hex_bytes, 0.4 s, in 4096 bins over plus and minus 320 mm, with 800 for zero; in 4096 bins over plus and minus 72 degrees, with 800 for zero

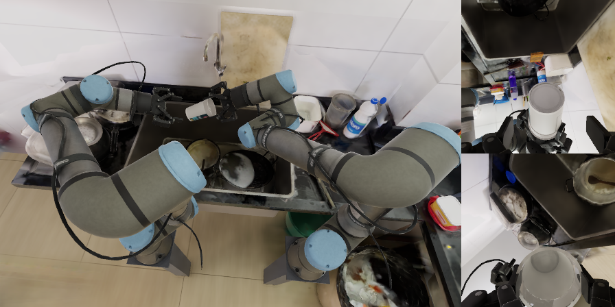R -66 671 613, -84 53 9, 33 64 -69, 67. L -164 671 603, 89 41 18, -12 -17 98, 88. Camera 1008, 2 85 53, 100 -2 0

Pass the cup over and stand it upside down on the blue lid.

800800800800800800B0A8118038A6800800800000
